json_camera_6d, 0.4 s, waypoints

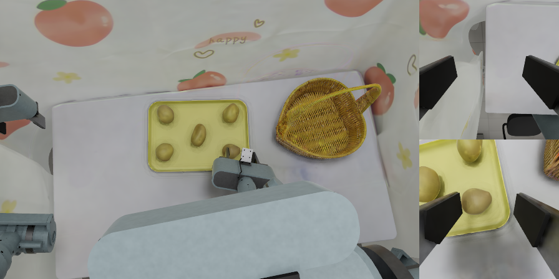R 85 46 1006, 0 -33 94, 98 18 6, 68. L -457 -36 876, -1 25 97, 99 -14 4, 88. Camera 1058, 0 -22 -98
{"right": {"position": [0.085, 0.046, 1.006], "rotation": [0.187, -0.927, -0.326, 0.982, 0.178, 0.058], "gripper": 0.068}, "left": {"position": [-0.457, -0.036, 0.876], "rotation": [-0.151, -0.959, 0.241, 0.989, -0.145, 0.043], "gripper": 0.088}}

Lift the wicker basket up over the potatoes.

{"right": {"position": [0.164, 0.049, 0.963], "rotation": [0.652, -0.726, -0.219, 0.748, 0.664, 0.026], "gripper": 0.062}, "left": {"position": [-0.457, -0.034, 0.878], "rotation": [-0.150, -0.959, 0.241, 0.989, -0.144, 0.043], "gripper": 0.088}}
